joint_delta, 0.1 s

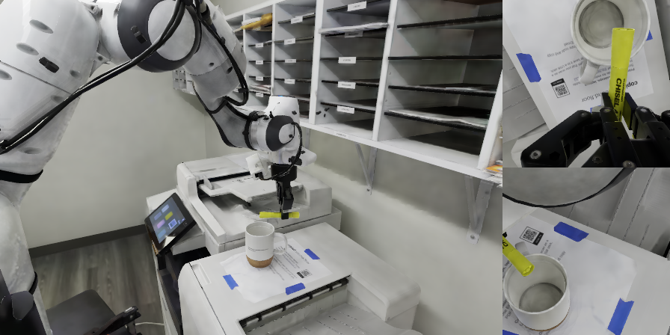R joints -8 31 10 -103 -8 136 47, 664 8 159, 3 -1 -100, 67 74 1, 17. Camera -6 -462 586, 70 63 -33, 66 -75 -1

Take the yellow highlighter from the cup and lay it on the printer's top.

R460482505474509500413483
